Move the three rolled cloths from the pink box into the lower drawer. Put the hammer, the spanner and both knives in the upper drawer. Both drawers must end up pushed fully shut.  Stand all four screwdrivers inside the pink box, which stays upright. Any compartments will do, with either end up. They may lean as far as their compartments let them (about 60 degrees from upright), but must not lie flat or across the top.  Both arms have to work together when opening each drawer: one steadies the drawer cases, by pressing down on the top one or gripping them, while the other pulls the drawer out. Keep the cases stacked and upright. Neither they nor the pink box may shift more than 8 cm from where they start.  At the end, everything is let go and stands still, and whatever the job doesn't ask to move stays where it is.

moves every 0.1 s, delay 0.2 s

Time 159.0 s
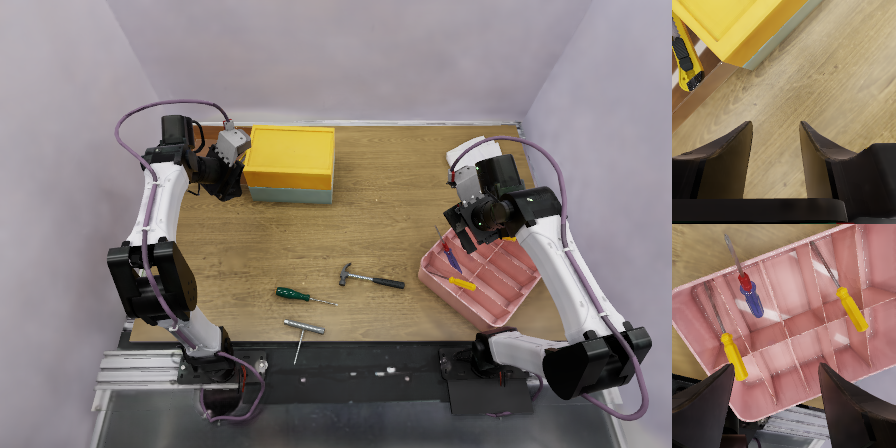C560 R581693353498590544588480543069 L442697387550574546566502425037

R501478550514521516500 L521514448499521498500
R502478548514520515500 L523514447499521498500
R502478544513518514500 L524514447499521497500
R503479541513516512500 L524514446499521497500
R501481533511512510500 L524514445498521497500
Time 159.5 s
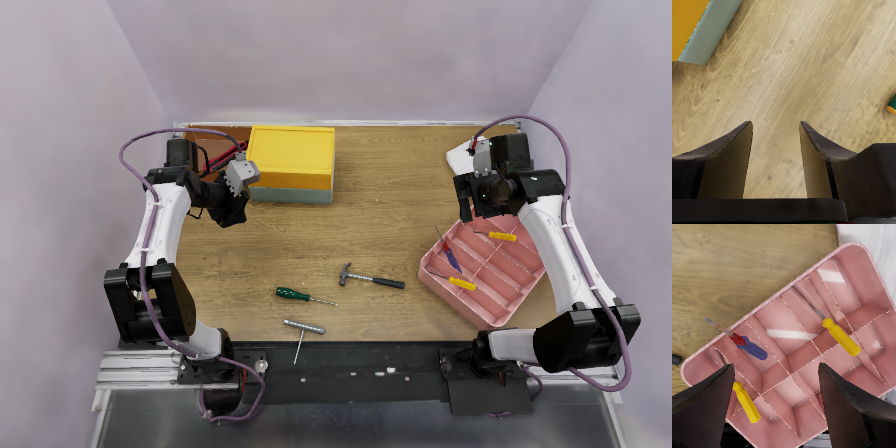C560 R583690368499584554598490517069 L447702372557575534549503413037

R500482527510509508500 L524514445498521497500
R500483520508505506500 L523515445498521496500
R500484515507503505500 L522516444497520496500
R500485512507501504500 L522516445497520496500
R500486511506500503500 L523515445497520496500
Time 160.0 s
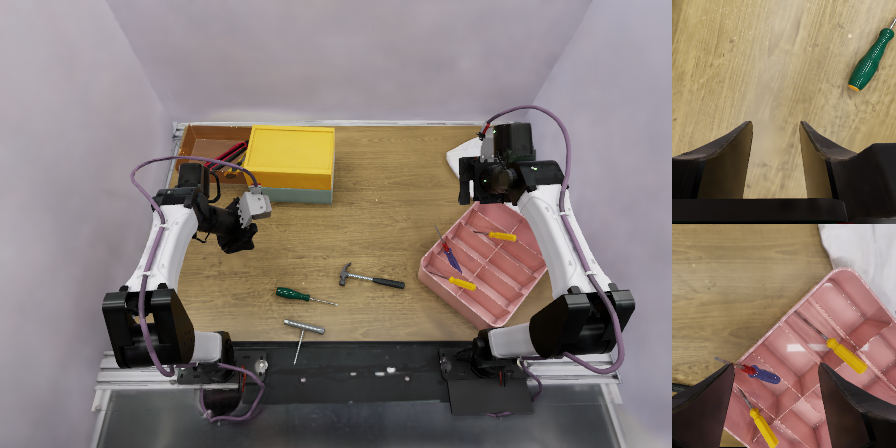C560 R583689375500581558600497503069 L453707356562575521528504404037

R500487510506500502500 L523515445496519496500
R500487509505500502500 L522516445496518497500
R500488508505500502500 L521517445495518497500
R500491506504500502500 L521518446495517497500
R499497503 L519519449495516497500
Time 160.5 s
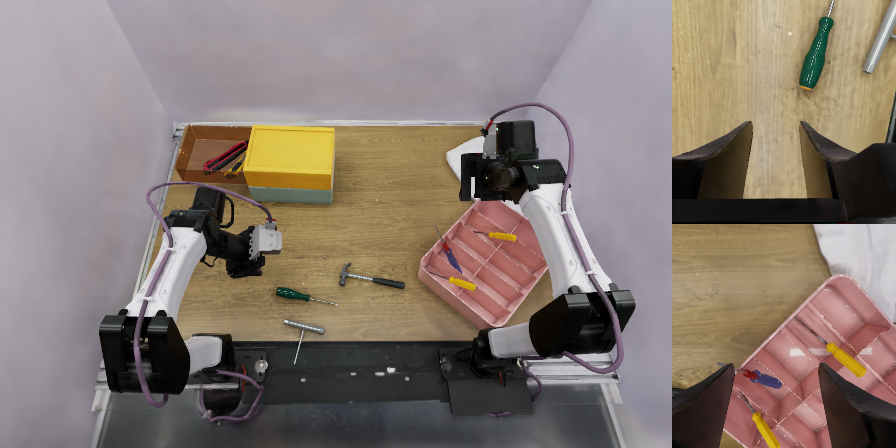C560 R584686377500579561600498502069 L460712341565576507505505400037

L517518454495514497500
L514516461495512497500
L512514469495510497500
L511514473496508498500
L509513476496506498500
